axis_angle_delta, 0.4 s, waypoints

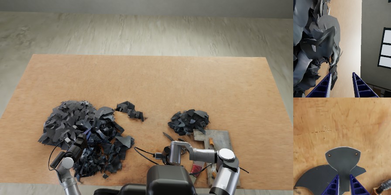R 273 -97 58, 0 10 -100, 100 -6 0, 18. L 416 466 185, 90 -16 -41, 40 -7 91, 33. Camera 64 44 1333, 49 3 -87, 5 -100 0

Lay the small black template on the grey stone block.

right position: 1.0 -6.2 0.3; rotation: 0.02 0.00 -1.00 11.8; gripper: 0.3
left position: 0.0 0.0 0.0; rotation: 0.94 0.18 -0.28 0.1; gripper: 3.4
